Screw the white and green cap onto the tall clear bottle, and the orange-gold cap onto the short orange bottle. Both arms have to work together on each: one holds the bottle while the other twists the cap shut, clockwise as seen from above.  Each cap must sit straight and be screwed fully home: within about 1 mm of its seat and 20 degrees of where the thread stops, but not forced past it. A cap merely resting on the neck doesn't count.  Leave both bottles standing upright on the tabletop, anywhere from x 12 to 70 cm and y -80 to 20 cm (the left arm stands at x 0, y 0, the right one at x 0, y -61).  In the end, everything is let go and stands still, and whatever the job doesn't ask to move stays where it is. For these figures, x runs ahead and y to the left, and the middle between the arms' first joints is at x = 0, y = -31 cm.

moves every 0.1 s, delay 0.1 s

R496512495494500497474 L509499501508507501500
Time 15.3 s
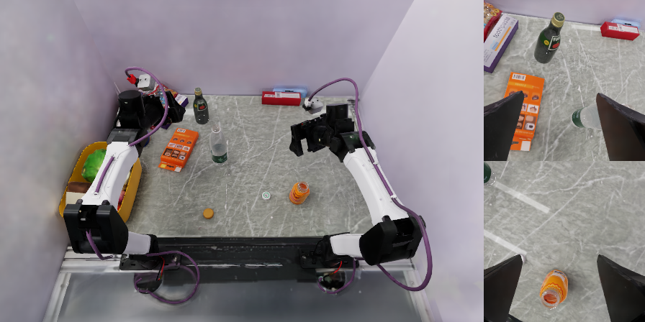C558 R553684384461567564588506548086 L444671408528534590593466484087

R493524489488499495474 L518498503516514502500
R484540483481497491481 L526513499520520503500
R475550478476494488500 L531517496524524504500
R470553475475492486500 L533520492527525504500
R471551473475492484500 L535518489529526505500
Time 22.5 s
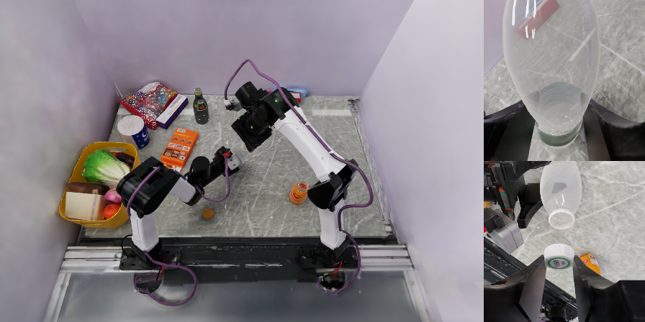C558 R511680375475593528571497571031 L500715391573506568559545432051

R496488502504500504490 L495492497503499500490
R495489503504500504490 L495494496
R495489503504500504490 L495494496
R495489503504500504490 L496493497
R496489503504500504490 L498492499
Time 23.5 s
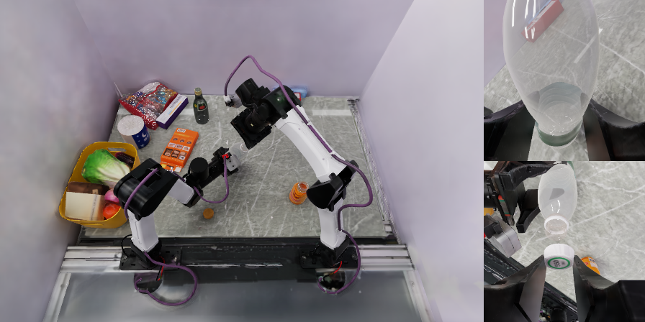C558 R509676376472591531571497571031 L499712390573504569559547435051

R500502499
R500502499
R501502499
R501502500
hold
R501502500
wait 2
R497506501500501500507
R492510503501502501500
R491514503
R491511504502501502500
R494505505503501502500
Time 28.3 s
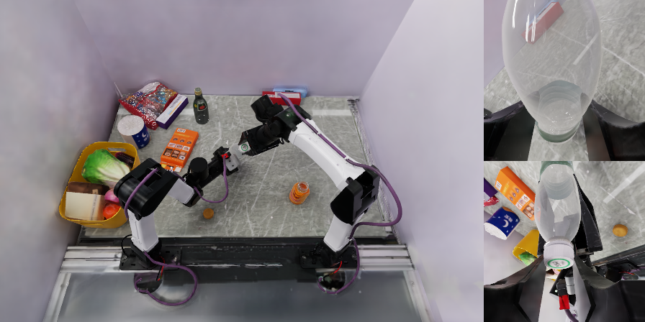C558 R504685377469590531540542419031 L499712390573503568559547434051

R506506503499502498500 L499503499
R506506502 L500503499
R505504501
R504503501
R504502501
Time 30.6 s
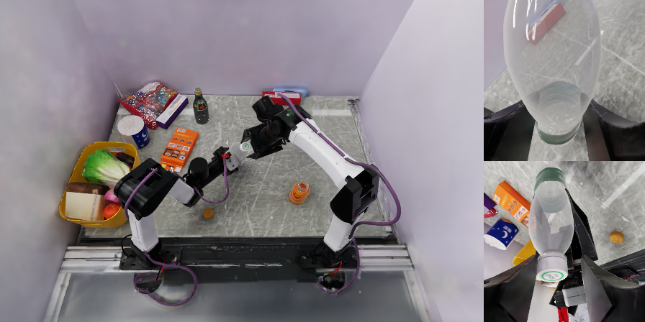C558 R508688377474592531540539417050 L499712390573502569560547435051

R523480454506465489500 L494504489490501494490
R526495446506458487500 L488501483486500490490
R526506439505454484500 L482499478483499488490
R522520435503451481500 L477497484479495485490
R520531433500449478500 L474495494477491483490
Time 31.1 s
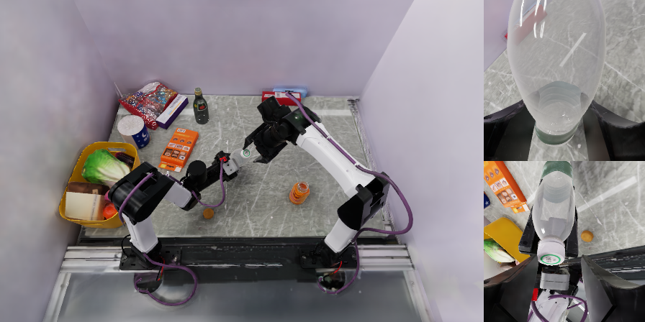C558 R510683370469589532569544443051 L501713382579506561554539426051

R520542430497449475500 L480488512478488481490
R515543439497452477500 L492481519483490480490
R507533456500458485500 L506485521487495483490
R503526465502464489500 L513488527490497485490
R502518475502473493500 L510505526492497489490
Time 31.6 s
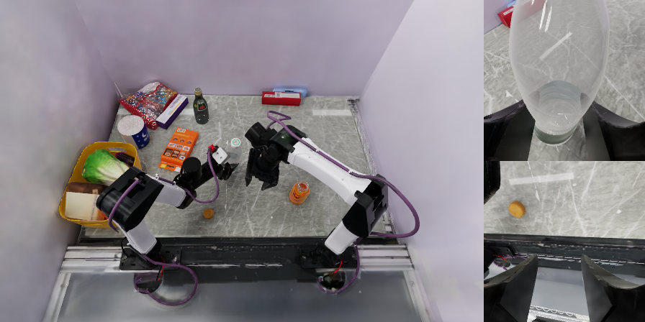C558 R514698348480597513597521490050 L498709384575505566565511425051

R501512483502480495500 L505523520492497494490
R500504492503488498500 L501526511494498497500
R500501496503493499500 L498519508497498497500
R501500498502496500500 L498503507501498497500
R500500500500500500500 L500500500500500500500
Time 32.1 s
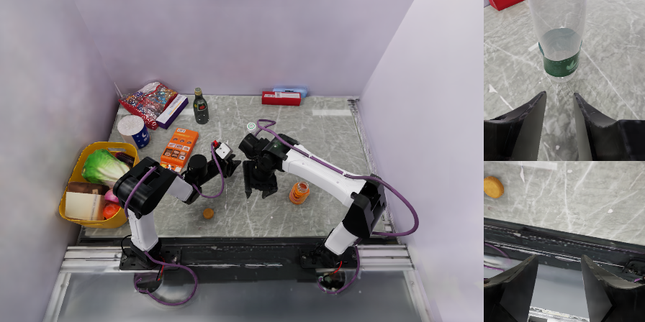C558 R514703342482598510598517510050 L500718388574510566566500425034

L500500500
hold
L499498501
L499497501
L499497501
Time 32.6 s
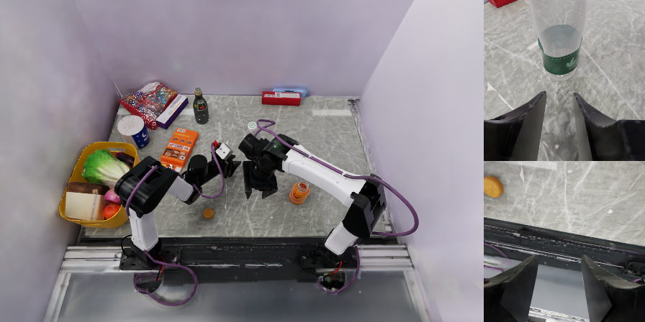C558 R514703342482598510598517510050 L500719388574511566567500425034

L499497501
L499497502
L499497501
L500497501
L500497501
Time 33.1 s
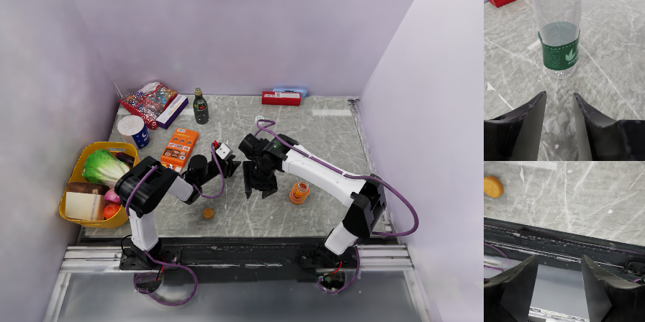C558 R514703342482598510598517510050 L500719388574511566567500425034

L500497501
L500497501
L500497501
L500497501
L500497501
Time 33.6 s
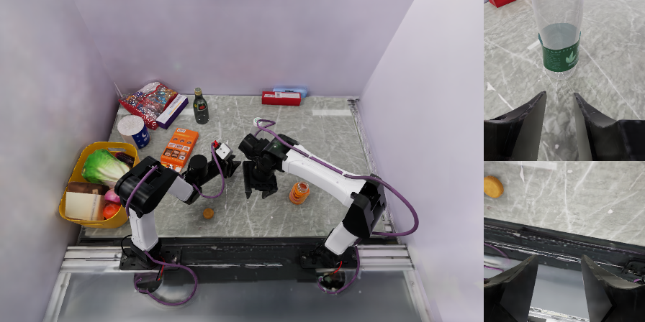C558 R514703342482598510598517510050 L500719388574511566567500425034

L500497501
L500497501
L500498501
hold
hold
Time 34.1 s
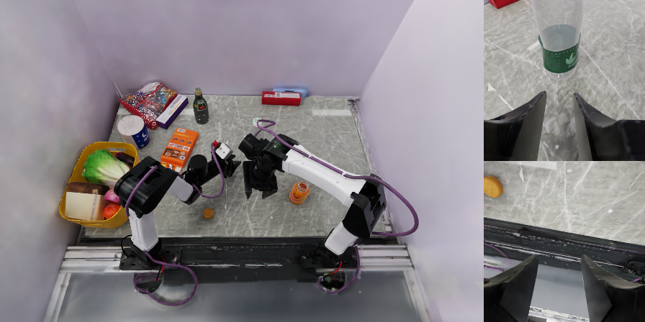C558 R514703342483598509598516510050 L500718388574511566567500425034

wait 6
R501495510501492498510 L493509484491502505540
R502491520501484497510 L486518468482503511540
R498487539503477496508 L476515447477505513540
R496489552503473495500 L469517430475506515515
R492496557503469494500 L466529419473507516510
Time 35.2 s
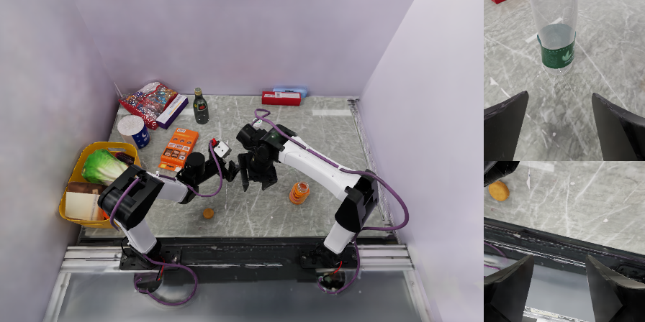C558 R512699350482598511597515520060 L497713383574518565566498425080

R489502555503466493500 L467540415473507518500
R482515542502463492500 L470550416475506518500
R476523531501461491500 L473555418478506519500
R470532512499461491500 L485550426488506516500
R464536498499462491500 L495542436497505513500
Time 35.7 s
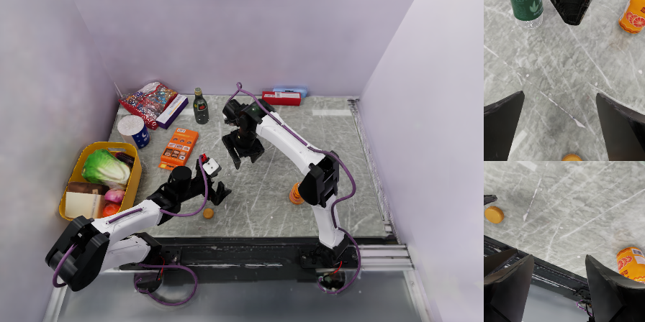C558 R504701372484598510585508552060 L488712357576534555560494421086

R460539479498463491500 L518533442505507507500
R458538470498464491500 L535525448511508502500
R461537463499467491500 L546512456513505494500
R463537461499470492500 L550497463514502486500
R468536456499473491500 L546488463512498479500
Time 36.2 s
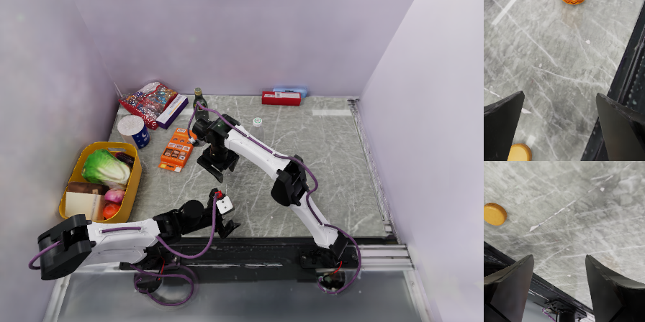C558 R486715365490599503558504582060 L501720331584533542543505410086

R468535454500474492500 L542478460509498473500
R473533454500477493500 L532481456505499474500
R479531454500479493500 L523487455501499476500
R485524464500483494500 L512493464499499482500
R491521473500487495500 L505498471497499487500
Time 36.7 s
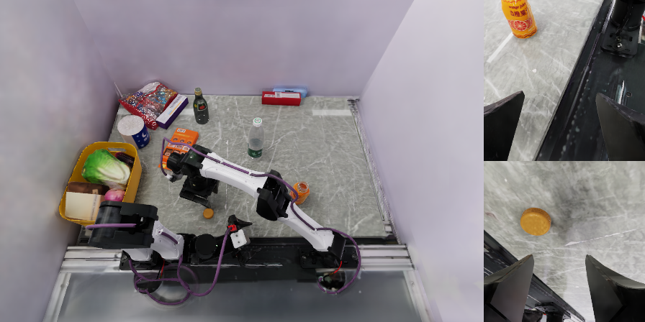C558 R474726346498600499532502595060 L517719311593512536535508407086

R497517486500491496500 L500496488497497490500
R499511496501495497500 L498496497497497493500
R501508500501496498500 L496500501497497497500
R502508500501497498500 L496505500
R501507500501497498500 L495508499
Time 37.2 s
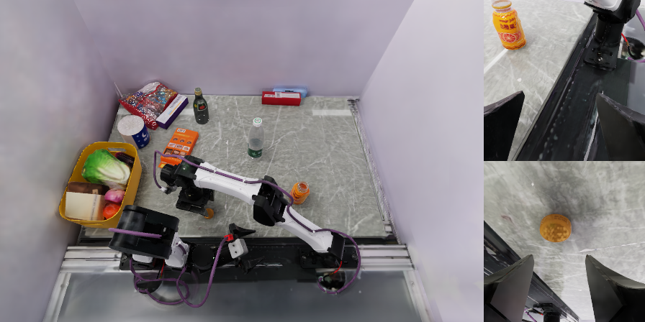C558 R472729341500600499526501596060 L519717306593502536536503407086

R502507500500497498500 L496508499
R502507499500497498500 L496509499
R502507498500497498500 L496509499
R502507498 L496509499
R501504498 L496507500
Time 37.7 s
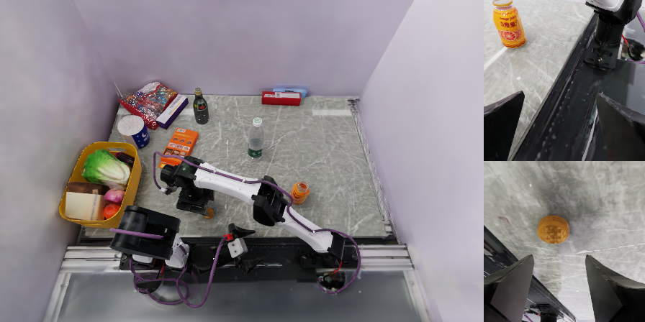C558 R473730341501600500524500597060 L519717306593502537537500407086

R500501499 L497504500
L499502500
hold
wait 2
R499498501500490501500
R497498501500480501500
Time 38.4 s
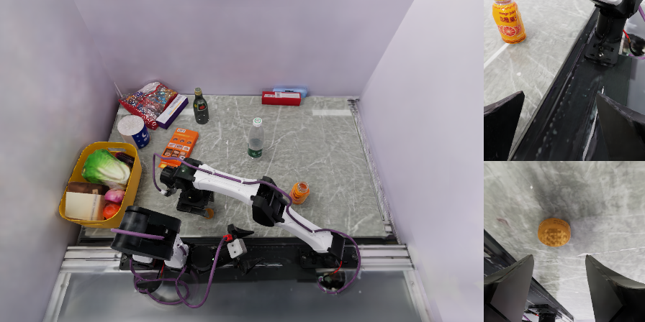C558 R473732341502600500522500597060 L518718306593504537537501407086

R494499499501474503500
R490501496501471504500
R493512494501478503500
R497517495500484502500
R500515497500491502500
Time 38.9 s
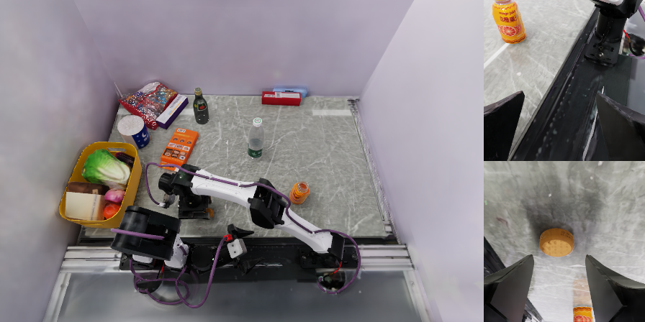C558 R472737339504600499496501600060 L518718306593504537537501407086

R498506500501495504500
R497499502501498505500
R497499501500499504500
R497499501499500503500
R497499501
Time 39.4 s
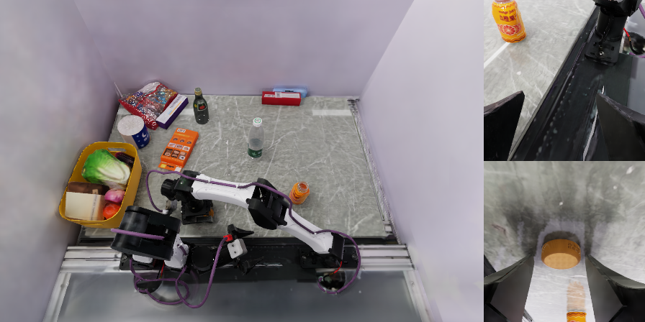C558 R474740339504600500490501600060 L518719306593504537537501407086

R497499501
R497499501
R497499501
R497499501
R497499501
R497499500
R497499500
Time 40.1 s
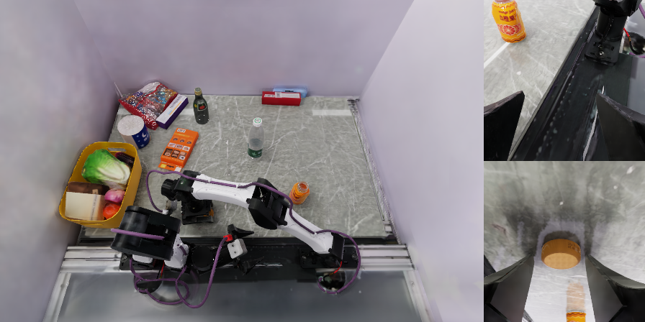C558 R474740339504600500490501600060 L518719306593504537537501407086

R497499500
R497499500
R495499500500500502488
R493499500500500502488
R493499500500500501491
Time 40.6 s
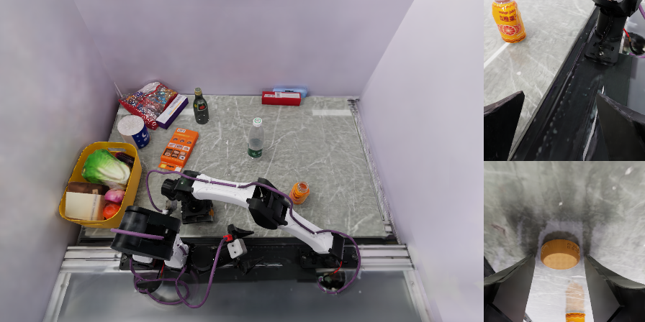C558 R473740339503600500490500599053 L518719306593504537537501407086

R496499498
R497499499
R502500499
R505500500500501496500
R506500500500501496500
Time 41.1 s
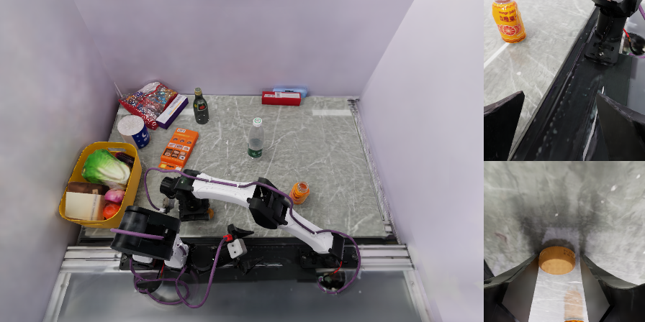C558 R470740340498600500490500599048 L518719306593504537537501407086

R507500499500501496500
R508501499500501495500
R507501499500501496500
R504501499
R503500500
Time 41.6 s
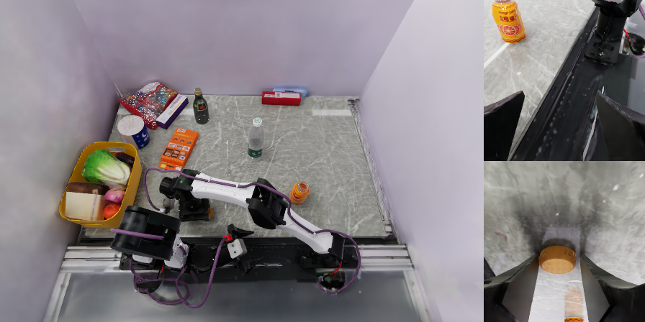C558 R471740339500600499490501599048 L518719306593504537537501407086

R502500500
hold
hold
hold
R499500500501500500478
